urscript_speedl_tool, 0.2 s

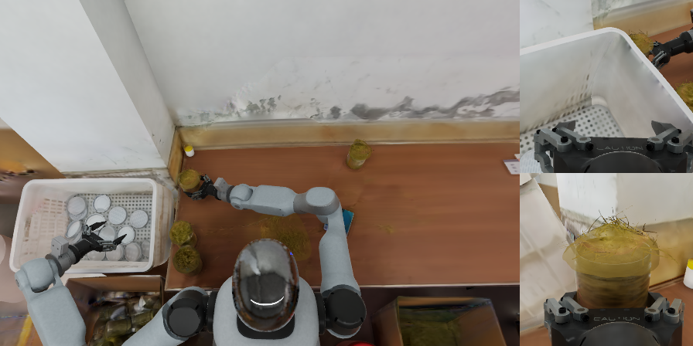R -346 1196 672, -85 34 40, 43 1 90, 85. L -566 1075 419, 39 58 72, 86 4 -50, 101. Camera 1273, -2 85 52, 100 2 0

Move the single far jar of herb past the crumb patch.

speedl(in_tool([-0.042, 0.113, -0.114, -0.24, 0.01, 0.06]), a=5) # right
rq_move(145) # right
speedl(in_tool([0.000, 0.000, 0.000, 0.00, 0.00, 0.00]), a=5) # left
rq_move(0) # left
